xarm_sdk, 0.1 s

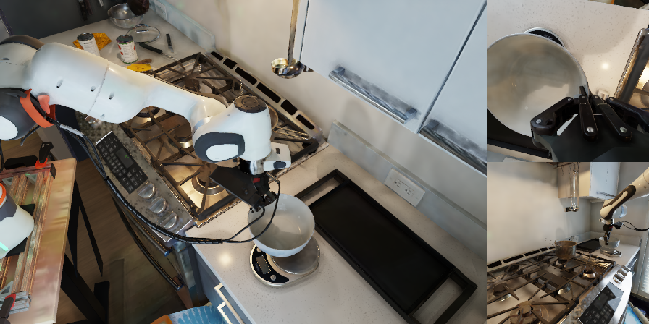R 721 -138 128, 7 -10 -99, -57 81 -12, 5. Camera 556 -677 940, 15 65 -74, 98 -21 1
arm.set_servo_cartesian([720.7, -137.8, 127.7, -173.2, 0.0, -145.1])
arm.set_gripper_position(48)

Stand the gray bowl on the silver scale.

arm.set_servo_cartesian([746.2, -167.8, 118.6, -172.7, 0.0, -144.5])
arm.set_gripper_position(0)
